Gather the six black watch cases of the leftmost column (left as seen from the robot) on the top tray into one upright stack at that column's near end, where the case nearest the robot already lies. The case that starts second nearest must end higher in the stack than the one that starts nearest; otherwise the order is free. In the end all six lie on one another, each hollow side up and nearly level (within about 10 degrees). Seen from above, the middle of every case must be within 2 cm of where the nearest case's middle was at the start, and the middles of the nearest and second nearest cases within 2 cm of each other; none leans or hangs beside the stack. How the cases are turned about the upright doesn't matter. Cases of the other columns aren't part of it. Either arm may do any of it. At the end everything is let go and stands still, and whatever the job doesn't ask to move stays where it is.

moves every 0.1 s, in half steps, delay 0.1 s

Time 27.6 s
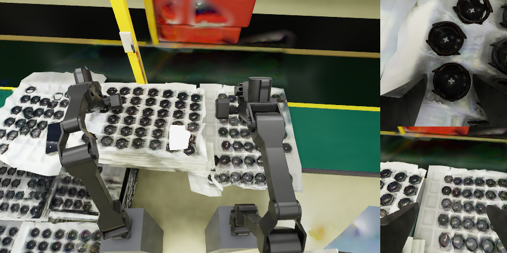C559 R538645362495565576600502504086 L404690391493590543598499518055

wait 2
L500500500500500500495
L500500500500500500495
L500500500500500500490
L498502498500498500490
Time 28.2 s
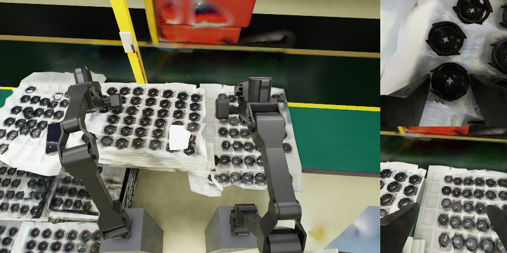C559 R538645362495565576600502504086 L404690391493590543598499518046

L500500500500500500490
L500500500500500500490
L502498502500500500490
L500500500500500500495
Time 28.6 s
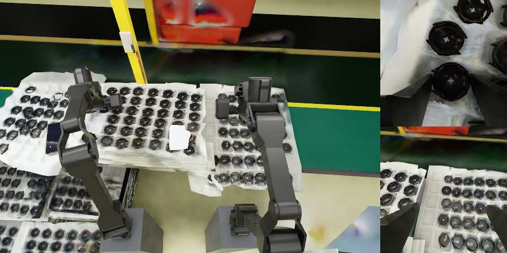C559 R538645362495565576600502504086 L404690391493590543598499518042

L500500500500500500495
L500492500500500500495
L500482500500500500505
L498472490
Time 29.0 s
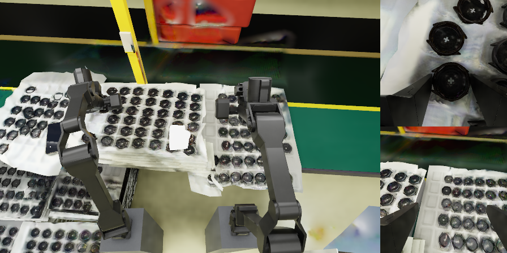C559 R538645362495565576600502504086 L404689391493590543598499518042

L494468481
L487470453
L484476432
L478482411
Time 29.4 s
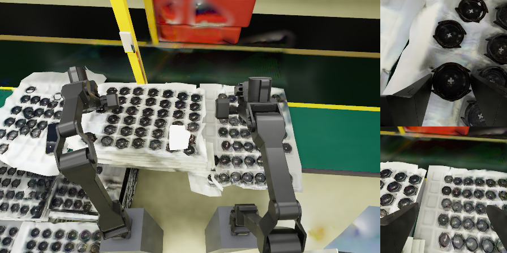C559 R538645362495565576600502504086 L402684383493590543598498519042

L476484403
L479490406
L481492416
L487496441
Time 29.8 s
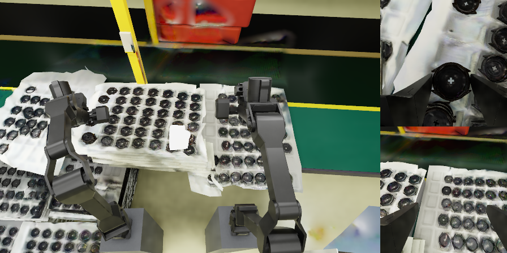C559 R538645362495565576600502504086 L398681365493590544598498519042

L493496463
L497498484
L499498496
hold
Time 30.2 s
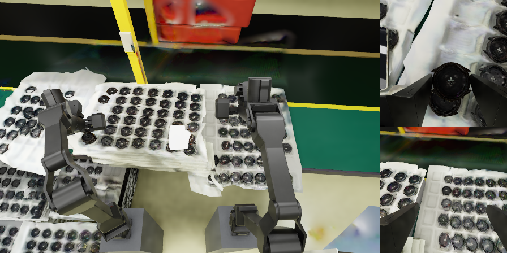C559 R538645362495565576600502504086 L397680360493590544598498519042

hold
hold
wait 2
L497500486
L499504472
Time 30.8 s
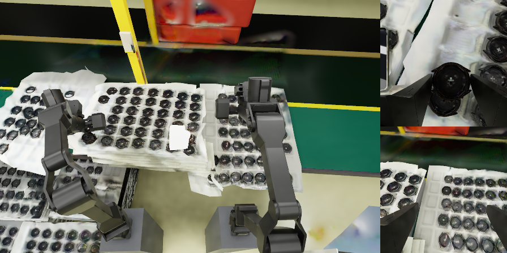C559 R538645362495565576600502504086 L397680359493590544598498519042

L499508464
L499512464
L500514478
L501514492
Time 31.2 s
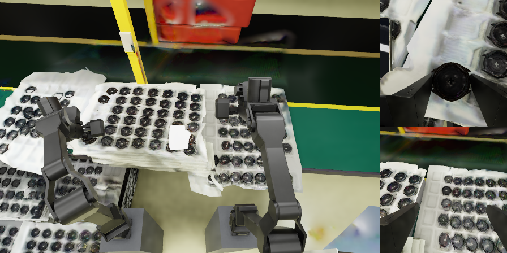C559 R538645362495565576600502504086 L397682352493590544598498519042

L502514500
L500512500
L500510500
L502506500
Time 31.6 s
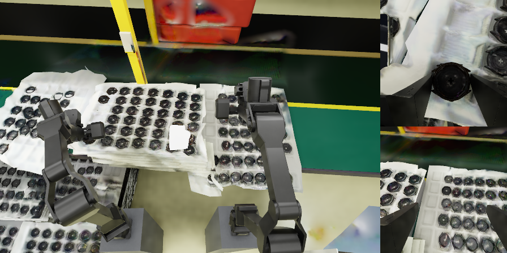C559 R538645362495565576600502504086 L397684353493589544598498518042

hold
hold
L502502500500500498514
L500502500500500498513
L500492500498500500509
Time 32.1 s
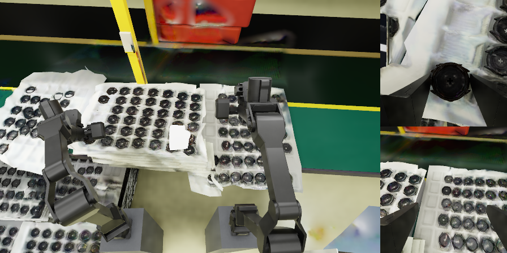C559 R538645362495565576600502504086 L397684353494589544598498518059

L500482500
L500478512502502500500
L501480526502506500500
L503488560502512500500
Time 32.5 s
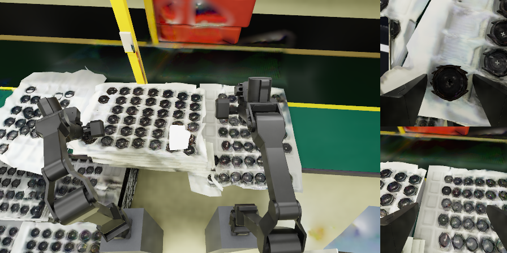C559 R538645362495565576600502504086 L397680357495589544599498516055

L507498586502518500500
L510502612504524499500
L511502626504528499500
L510502632504528499500
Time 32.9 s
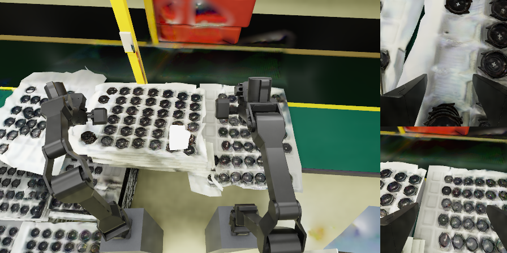C559 R538645362495565576600502504086 L398681376502589546600497502055

L511504630504528501500
L509504616504526501500
L508504602504522499500
L505502570502514500500
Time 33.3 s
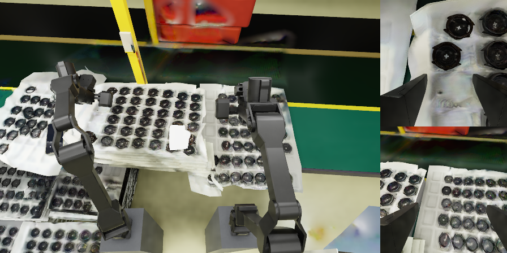C559 R538645362495565576600502504086 L401683399510588547599498483055

L504500544502510500500
L501500518
L499498506
hold
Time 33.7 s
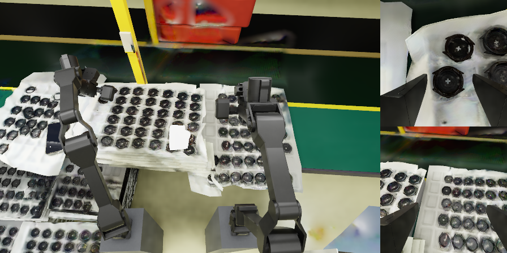C559 R538645362495565576600502504086 L401684405512587547598498479055

hold
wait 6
L500516498
L498530500500498500500
L500532500
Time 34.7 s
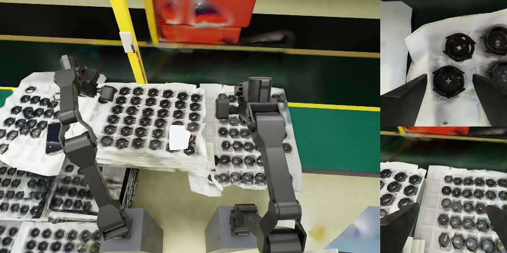C559 R538645362495565576600502504086 L401687404512587547598497479055

L502526500
L502516500
L500510500
L500506498
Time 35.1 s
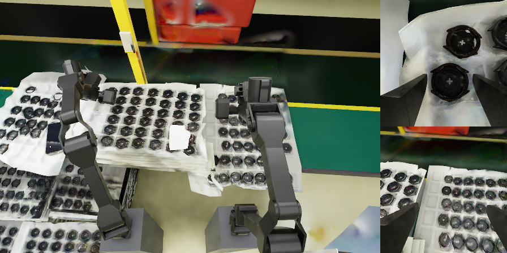C559 R538645362495565576600502504086 L401690404512587547598497480055

hold
hold
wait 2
L502502500500500500495
L500502500500500500495
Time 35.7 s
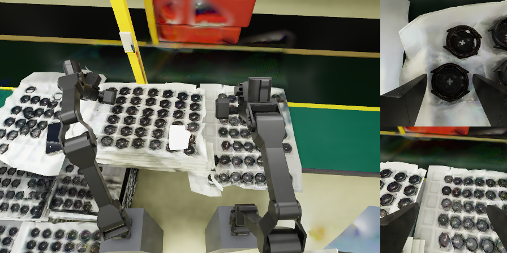C559 R538645362495565576600502504086 L401690404512587548598498480053

L500500500500500500490
L502500500500500500490
L498498500500498500490
L500498500500500500490
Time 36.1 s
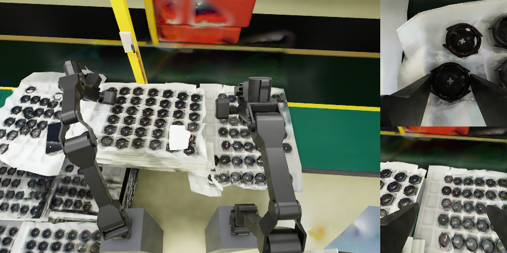C559 R538645362495565576600502504086 L401691404512587547598497480043

L500496502502500500490
L500498500500500500495
L500500500500500500495
L500490500500500500495
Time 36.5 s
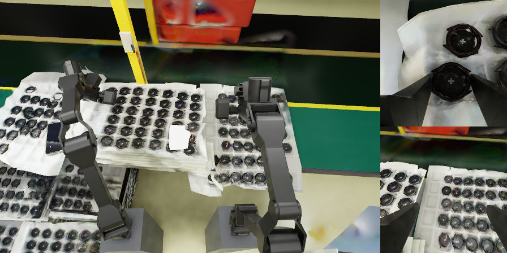C559 R538645362495565576600502504086 L401690404512587547598497480042

L500484500500500500505
L500474488
L498470478
L495472450500496500500
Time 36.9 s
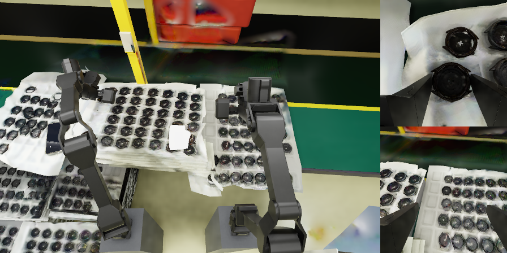C559 R538645362495565576600502504086 L401686402512587547598497480042

L495478428500494500500
L493484404500492500500
L491482392500492500500
L492482388500492500500
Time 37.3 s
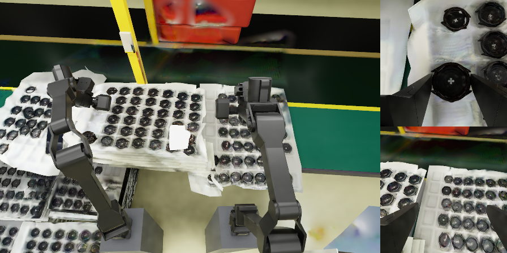C559 R538645362495565576600502504086 L399681385510587548599497485042

L492484390500492500500
L492490400500494500500
L494494412500494500500
L497498440
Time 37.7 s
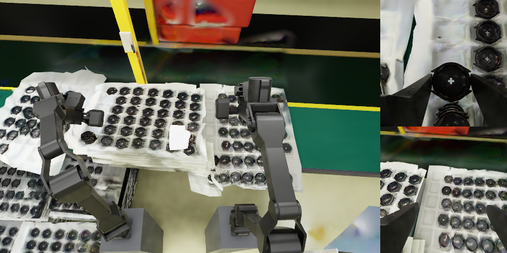C559 R538645362495565576600502504086 L397678364507587549599498490042

L499500462
L501500484
L499500494
hold
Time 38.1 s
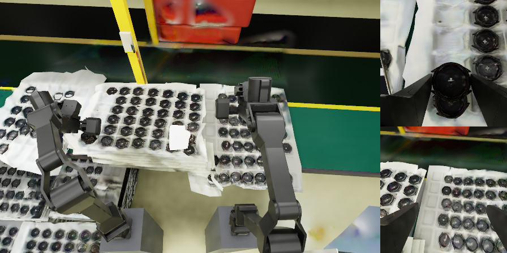C559 R538645362495565576600502504086 L397678360507587549600498490043

hold
L501502486
L501504471
L498508464
L498508464
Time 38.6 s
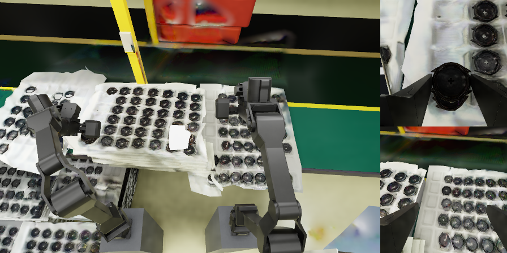C559 R538645362495565576600502504086 L397679355507587549600497491043

L500512476
L501514492
L500514502
L498510500
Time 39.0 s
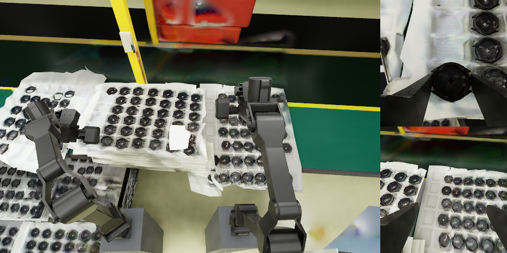C559 R538645362495565576600502504086 L397681352507587549600498491043

L500508500
hold
hold
hold
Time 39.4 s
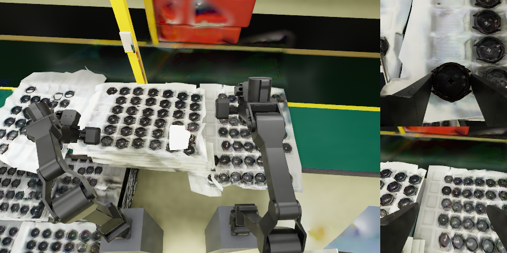C559 R538645362495565576600502504086 L397682352507587549600498490043

L500500500500500500514
L502500500500500500513
L500492500500500500508
L500482500
L503476514
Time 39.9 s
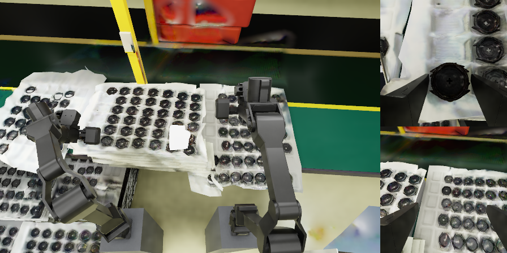C559 R538645362495565576600502504086 L397680352507587549600497490054

L505480526502500500500
L511490559506504499500
L513500583506506499500
L518504611508506499500
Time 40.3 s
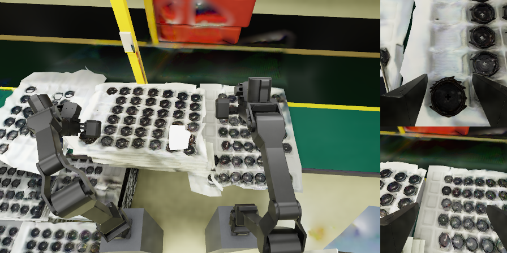C559 R538645362495565576600502504086 L399678363509586551599497488054

L521504624510506498500
L521506628510508500500
L521504628510508500500
L521504628508508499500
